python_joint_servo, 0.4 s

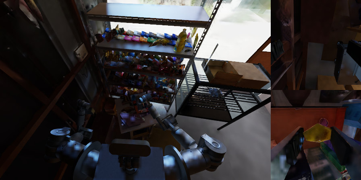R joints 152 -100 -108 -40 -1 84 -74, 604 -15 91, 36 13 -92, 88 29 38, 38. L joints 56 73 -86 -107 -13 141 -21, 419 535 117, 3 1 -100, -1 -100 -1, 96. Camera -101 -24 1290, 62 3 -79, 5 -100 0
right.servo_j([2.659, -1.744, -1.879, -0.693, -0.015, 1.468, -1.288])
right.gripper.move(0.038)
left.servo_j([0.971, 1.271, -1.503, -1.876, -0.231, 2.462, -0.358])
left.gripper.move(0.096)

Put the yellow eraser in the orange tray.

right.servo_j([2.646, -1.742, -1.889, -0.644, -0.019, 1.412, -1.282])
right.gripper.move(0.000)
